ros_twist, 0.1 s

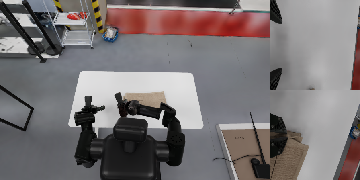R 469 85 78, 68 4 -74, 28 -93 21, 9. L 424 301 60, 63 -20 -75, -9 -98 18, 95. Camera -110 -16 1332, 48 0 -87, 4 -100 2

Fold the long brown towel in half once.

right_twist: {linear: {x: -0.002, y: -0.002, z: -0.005}, angular: {x: 0.00, y: 0.00, z: 0.00}}
right_gripper: {position: 0.029}
left_twist: {linear: {x: 0.000, y: 0.000, z: 0.000}, angular: {x: 0.00, y: 0.00, z: 0.00}}
left_gripper: {position: 0.095}
